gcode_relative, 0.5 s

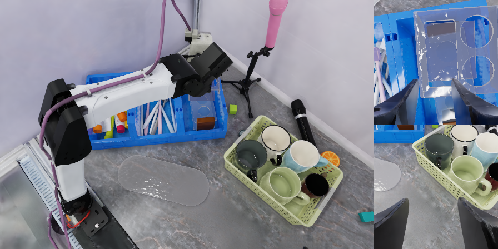R 285 -146 253, 62 76 -18, 78 -63 2, 58. L 481 311 175, 55 55 -63, 70 -72 -1, 36. Camera 145 -3 767, 32 33 -89, 73 -69 0

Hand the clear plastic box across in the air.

T1 G91 G1 X8.2 Y53.4 Z-17.2 A-4.3 B4.6 C18.7 S46.0
T2 G91 G1 X0.2 Y0.3 Z0.3 A-0.1 B-0.2 C0.1 S35.7
